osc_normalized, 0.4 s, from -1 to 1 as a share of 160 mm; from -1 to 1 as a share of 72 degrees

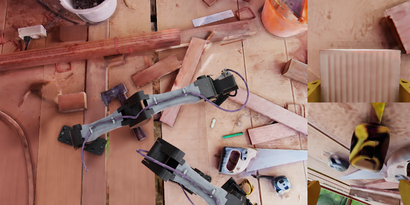R 13 -437 100, 31 -47 -83, 50 82 -27, 86. L 379 -231 41, 37 -22 -90, -48 -88 1, 68. Camera 32 -79 1097, 20 7 -98, 32 -95 0

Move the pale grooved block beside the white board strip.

[0.000, 0.000, 0.000, 0.000, 0.000, 0.000, -0.83, -0.003, 0.001, -0.002, 0.000, 0.000, 0.000, 0.42]
